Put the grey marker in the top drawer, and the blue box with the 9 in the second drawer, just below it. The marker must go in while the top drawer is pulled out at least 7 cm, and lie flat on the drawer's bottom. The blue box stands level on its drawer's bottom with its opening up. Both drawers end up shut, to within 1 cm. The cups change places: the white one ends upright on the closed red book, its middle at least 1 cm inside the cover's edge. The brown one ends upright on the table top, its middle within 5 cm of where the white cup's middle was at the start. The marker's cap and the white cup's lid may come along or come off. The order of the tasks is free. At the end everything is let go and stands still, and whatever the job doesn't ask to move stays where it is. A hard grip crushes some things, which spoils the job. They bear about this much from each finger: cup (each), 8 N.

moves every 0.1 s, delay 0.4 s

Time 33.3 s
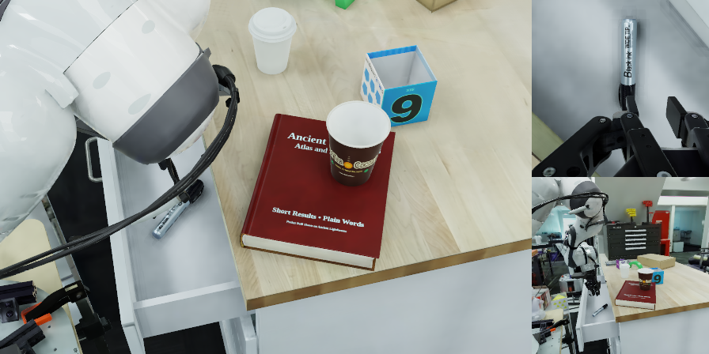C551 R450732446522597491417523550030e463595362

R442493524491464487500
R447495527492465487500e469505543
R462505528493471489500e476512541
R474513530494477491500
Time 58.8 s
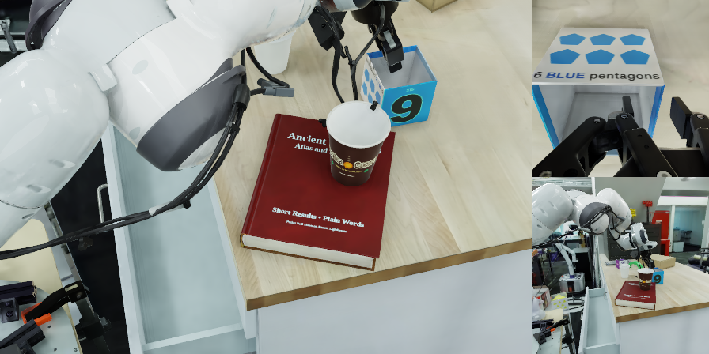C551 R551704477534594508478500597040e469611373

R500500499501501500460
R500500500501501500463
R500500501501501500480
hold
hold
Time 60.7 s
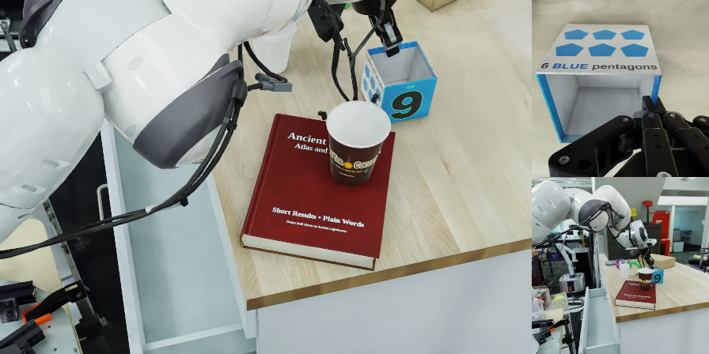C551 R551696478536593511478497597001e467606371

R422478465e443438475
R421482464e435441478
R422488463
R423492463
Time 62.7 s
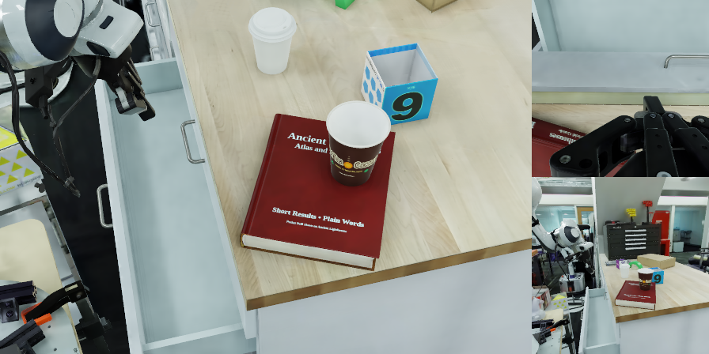C551 R451699439533594505479502598000e393567350

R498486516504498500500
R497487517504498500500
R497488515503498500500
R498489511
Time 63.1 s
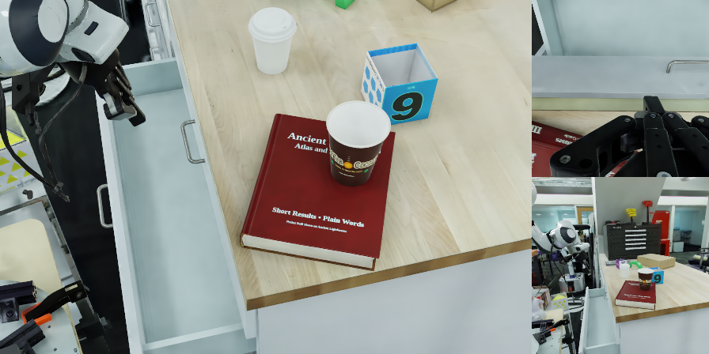C551 R450699438534594505480502598000e390567349

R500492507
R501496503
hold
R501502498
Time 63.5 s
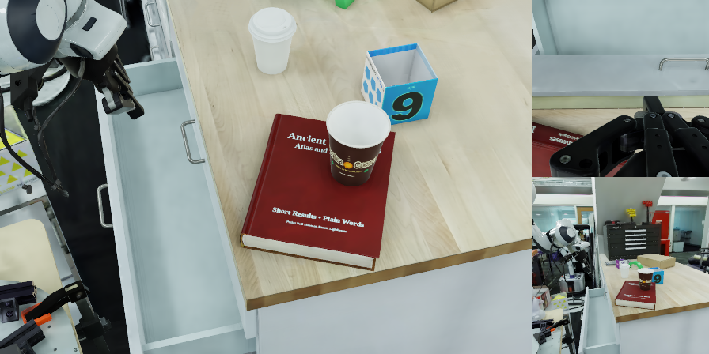C551 R449696441534594509479498598000e390567348

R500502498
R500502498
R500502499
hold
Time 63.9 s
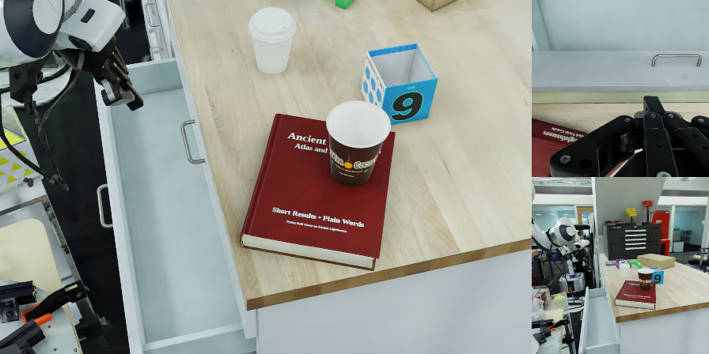C551 R449695442534593510478498597000e389567348

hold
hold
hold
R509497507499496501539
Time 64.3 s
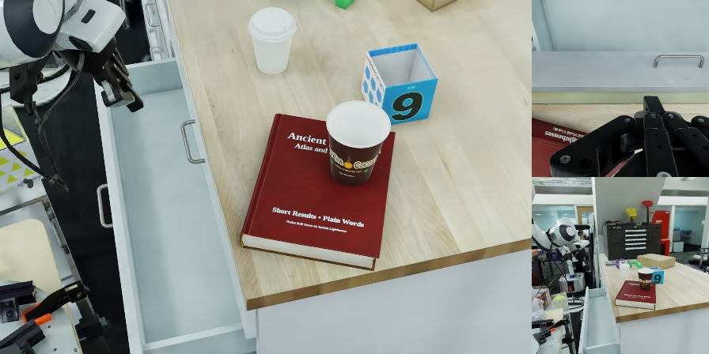C551 R449695442534594509478499597000e389567348

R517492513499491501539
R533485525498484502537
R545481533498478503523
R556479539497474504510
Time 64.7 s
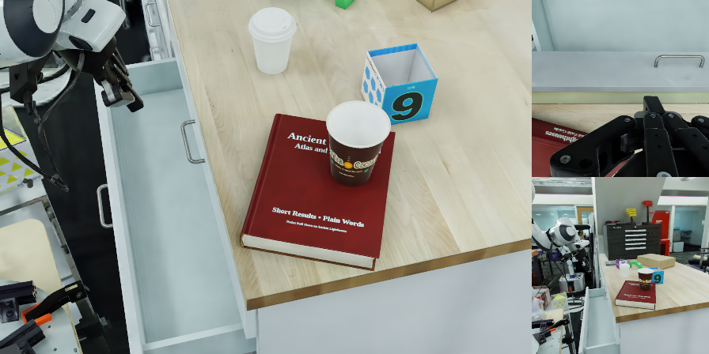C551 R449695442534594509477499597003e390567348

R562480541496471504500
R565482540496470505500
R566483539496470504500
R568484535496470504500
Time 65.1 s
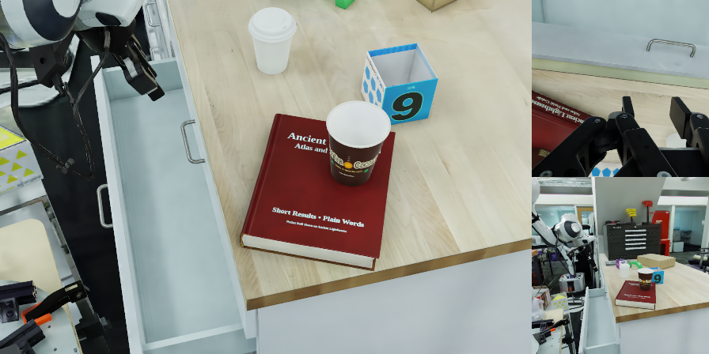C551 R458688448533593513462501592040e394567349

R568484532497471504500
R570485527497471504500
R571485522498472505500
R573488517498472505500
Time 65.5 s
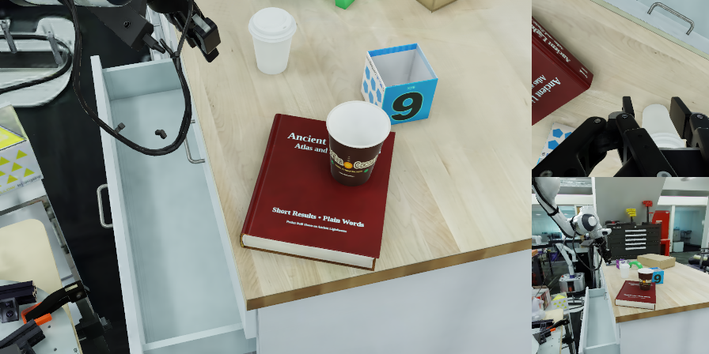C551 R480678459525595518433504574040e412567353

R575491513498471505500
R576498508498468505500
R576505505498466506500
R572516499497464506500
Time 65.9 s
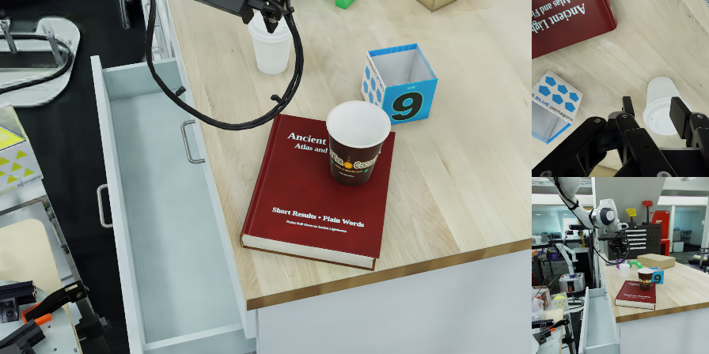C551 R499672464519596520415505553040e426570356

R569524495497464506500e568552511
R560536496498467504500e561553513
R553544497498471503500
R536552504498480501500
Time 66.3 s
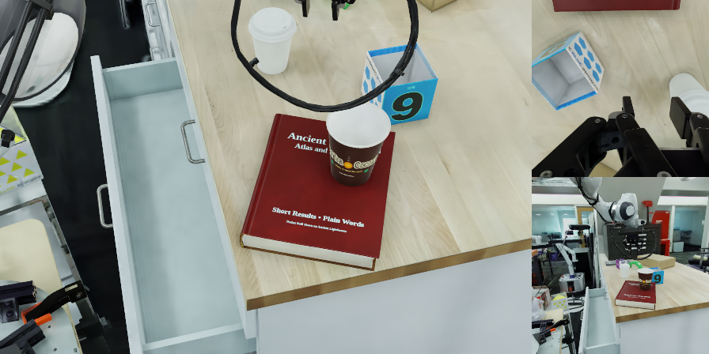C551 R521669463509597521402504521040e443578358

R525556509497486500500
R513550512497493499500
R507541512497496498500
R506526509497498497500
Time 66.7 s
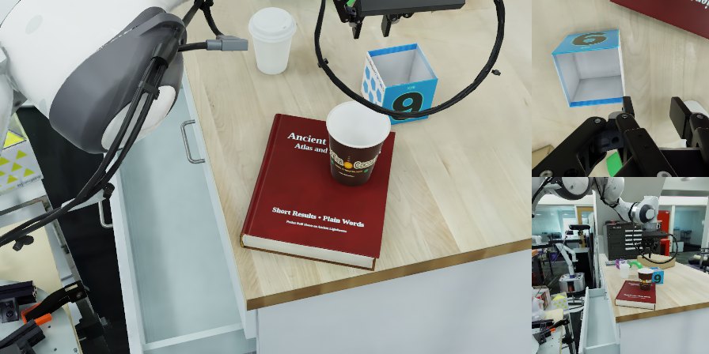C551 R538676459496598521401499487040e459590359

R507516506498499497500
R508510504498500496500
R508509503498500496500
R507510502498500496500
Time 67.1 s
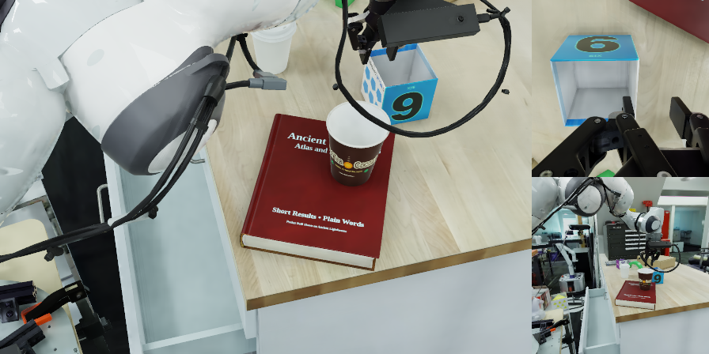C551 R541689461492598519402496478040e466599362

R506511502498500497500
R505510503
R504508504
R503504503
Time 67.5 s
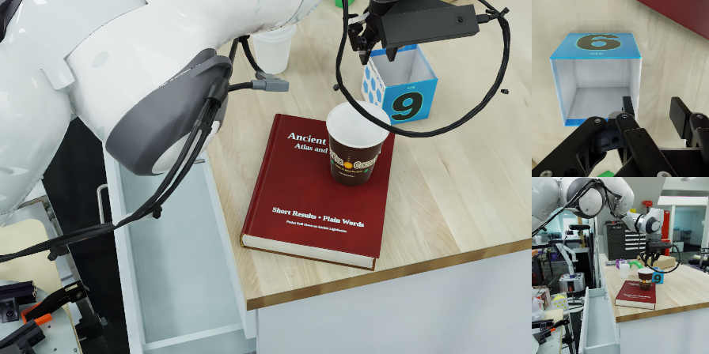C551 R542689461492598519403497478040e466600363

R502501502
hold
R500498499
R499498499
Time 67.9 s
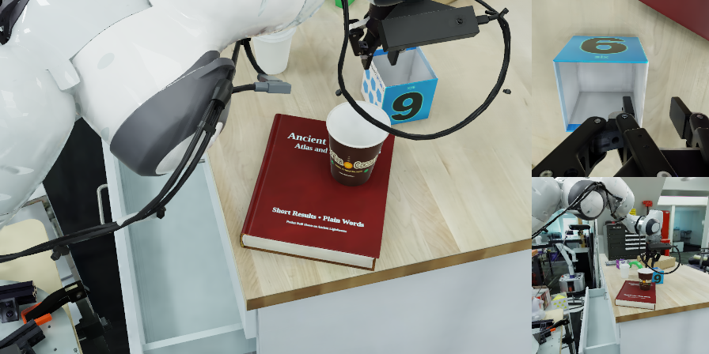C551 R543692462494598518403499477040e467601364

R498499499
R498499499
R498499499
R498499499
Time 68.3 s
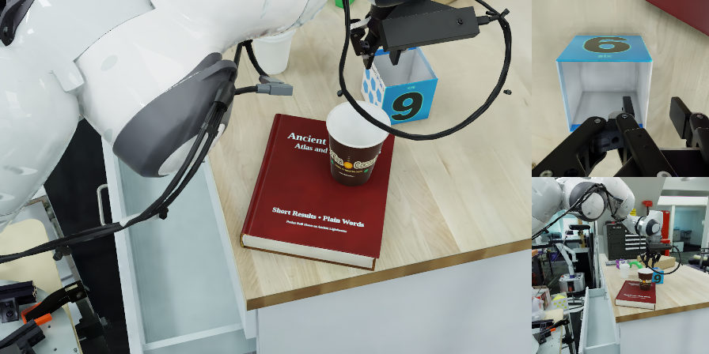C551 R543692462495598518402499478040e467601364

R498499499
R498499499
R498499499
R498499499
R498499499
R498499499
R498499499
R498499499
R497508501
R496517503
R496524504
R499529505
R502529505
R504526505
R504521504
R504517503
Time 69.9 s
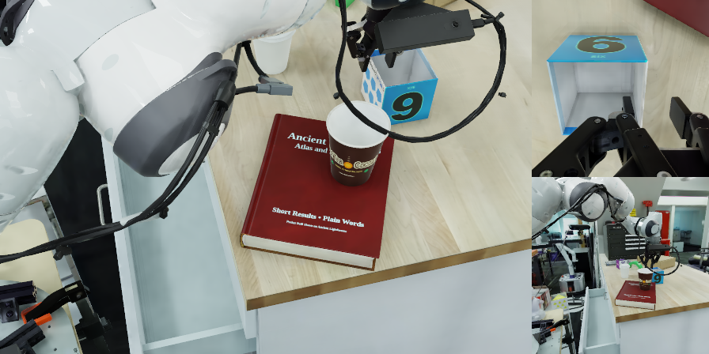C551 R541694463494598517402498478040e467602365

R505514503
R505512503
R505510502
R504509502
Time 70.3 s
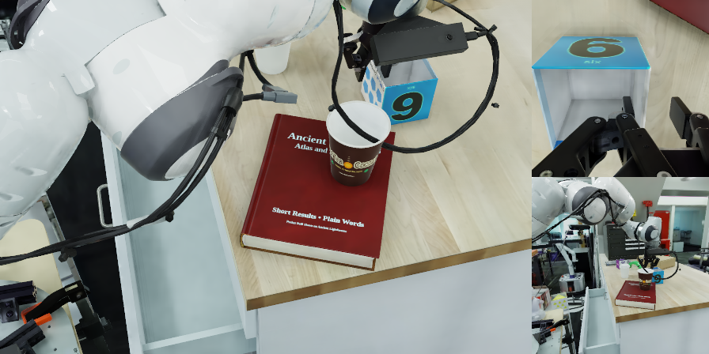C551 R541701464494598517403497478040e469604365

R505508502
R505508502
R505508502
R504508502
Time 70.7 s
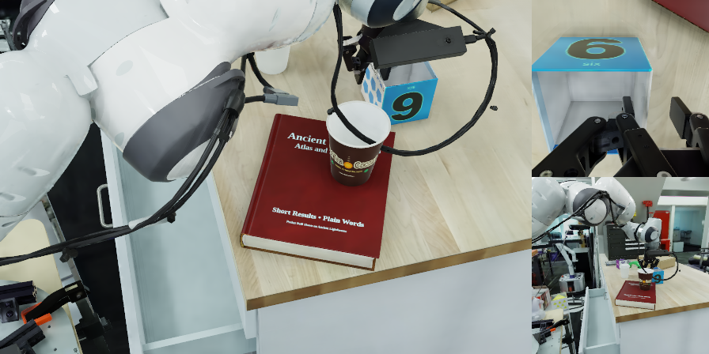C551 R541702464494598517403498478040e469605366

R502506502
R502502501
R501499501
R501498500
R501497500
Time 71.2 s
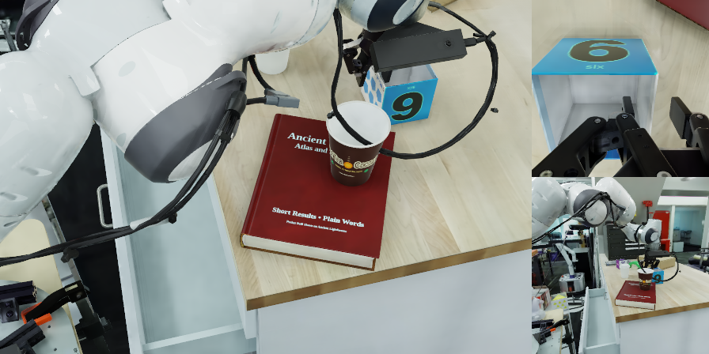C551 R542703464495598517402498478040e469605366

R501498500
R501498500
R501498500
hold
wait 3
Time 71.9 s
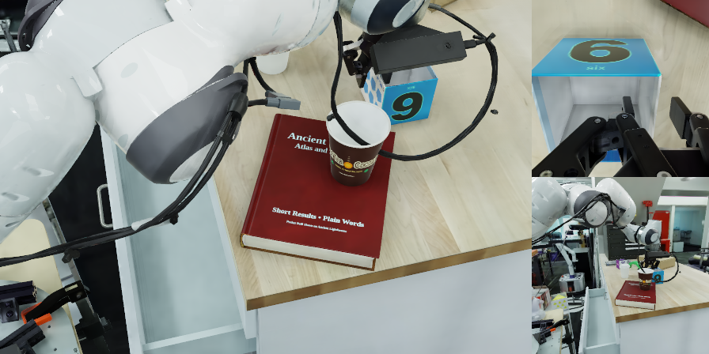C551 R542704464495598518402499478040e469606366

hold
R499500500499499500461
R499500499499499500461
R499500499499500500463
R499500499500500500481
hold
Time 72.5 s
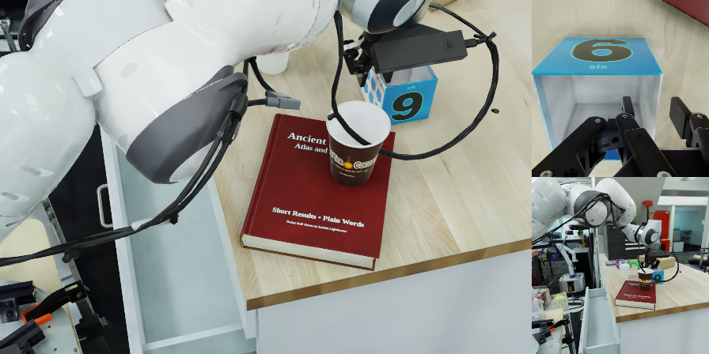C551 R542704465495598518402499478037e469606366

hold
hold
hold
hold
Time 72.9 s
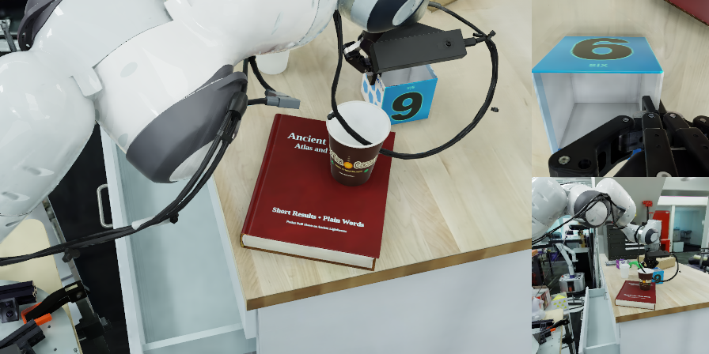C551 R542704465495598518402499478003e469606366

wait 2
R499488499
R498476499
R489462499500505500498
R480451500500510501498
R459450502500520501498
R439454502501527502498
R421462498501533502498
R413468494501536501498
R409477487501537500498
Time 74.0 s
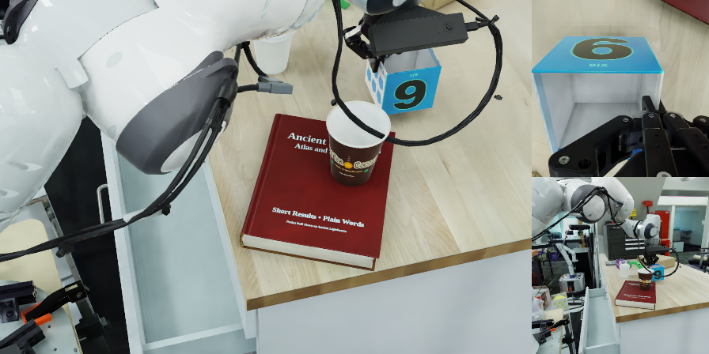C551 R541693466499598517401501487003e464599365

R408483481501537500498
R410490476502536500498
R412495472502535499498
R415502469502535499498
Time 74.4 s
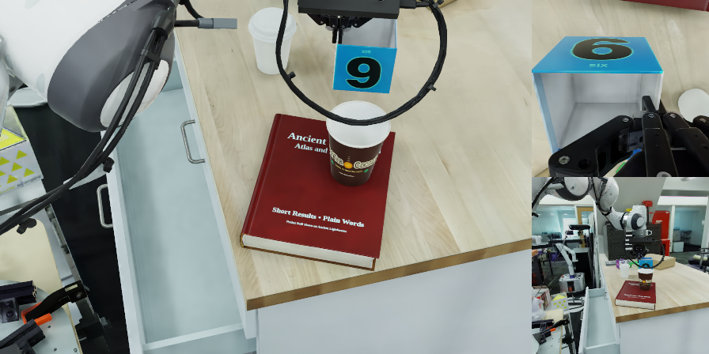C551 R520682467503599516402500522003e450585362

R416507468502535499498
R419513467502536498498
R422517467503536498498
R425522467503536498498
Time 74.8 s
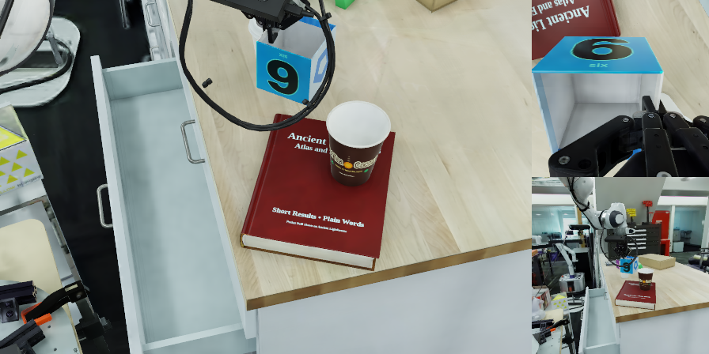C551 R494680462508599513417500555003e431573358

R428524466503535498498
R438523469503532498498
R447521472503529497498e459498485
R462515479503522497498e469499487
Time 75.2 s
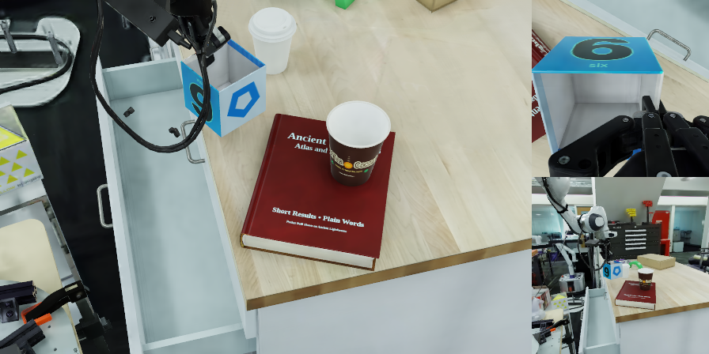C551 R469687453513599508442501581003e413568354

R472510486504517498498
R487503492504510498498
R496499497504505499498
R500496500504503499498
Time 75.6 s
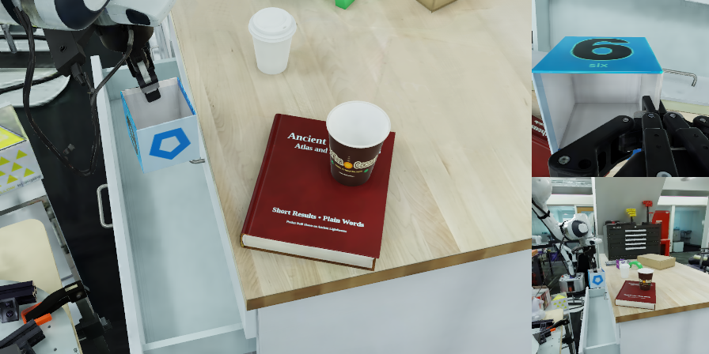C551 R451695443516599502469503595003e402566351

R501495502504502499498
R501495502504501499498
R501495502504501499498
R500496500503501499498
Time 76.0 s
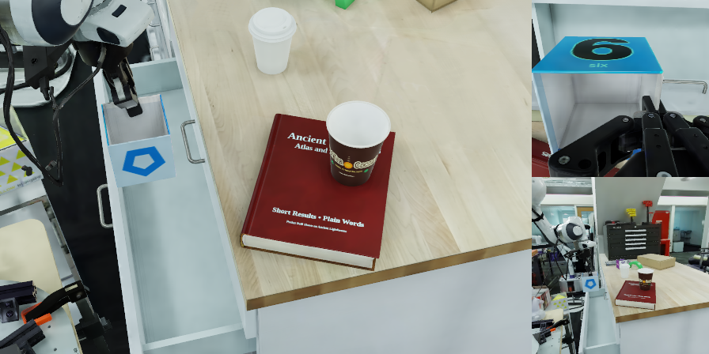C551 R448697441517599501477503597003e400566350

R500497499
R500498499
hold
hold
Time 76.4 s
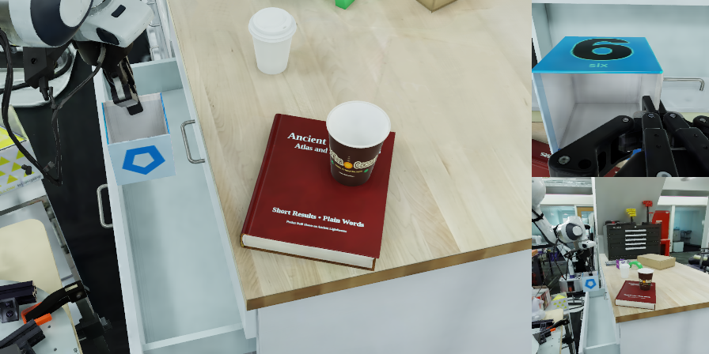C551 R448697442517598504478500598003e399566349

R498501501
R498501501
R498501501
R498501501
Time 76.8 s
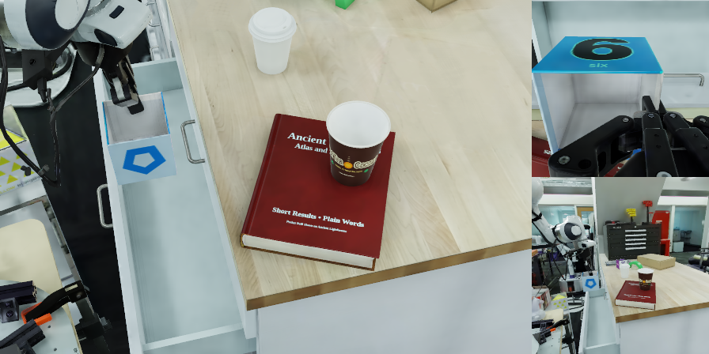C551 R449696441518598505479499598003e397566348

hold
hold
hold
hold
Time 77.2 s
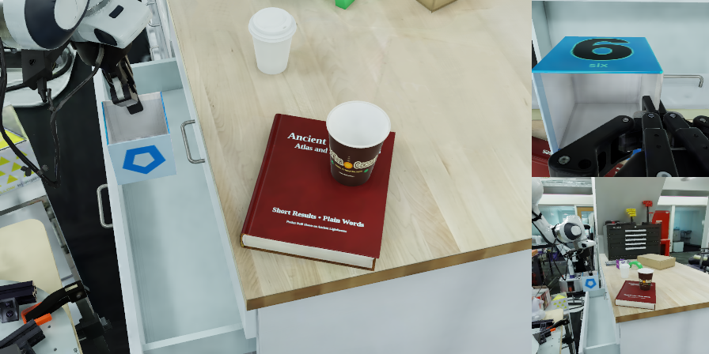C551 R448696441518598505478499597003e398566349

R500514501
R501527501
R503549501
R506565502
R504558505500501503498
R502563509501501506498
R505566513502501506498
R510571515502502504498
R511578515502502504498
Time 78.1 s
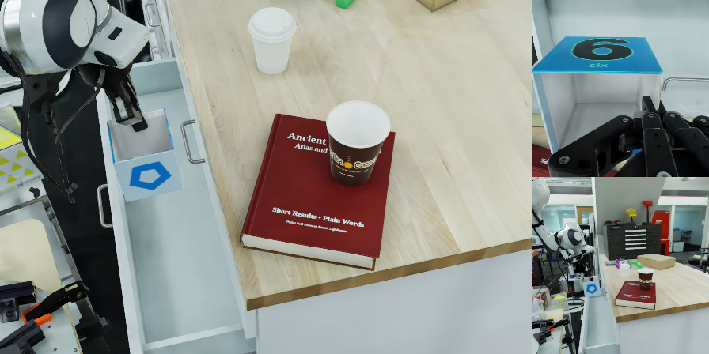C551 R449706439523597503477502597003e406567353

R511583515501501504498
R511585514500501503498
R510584513
R510583512
